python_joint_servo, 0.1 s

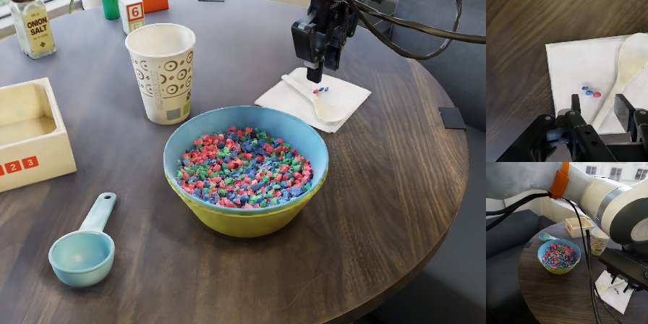R joints -12 28 -7 -87 4 116 -29, 663 -212 45, 2 0 -100, -15 99 -1, 41. Camera 231 315 442, 57 -50 -65, -66 -75 0
arm.servo_j([-0.213, 0.486, -0.121, -1.521, 0.066, 2.031, -0.510])
arm.gripper.move(0.041)

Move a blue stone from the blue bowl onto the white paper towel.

arm.servo_j([-0.210, 0.466, -0.126, -1.433, 0.052, 1.907, -0.501])
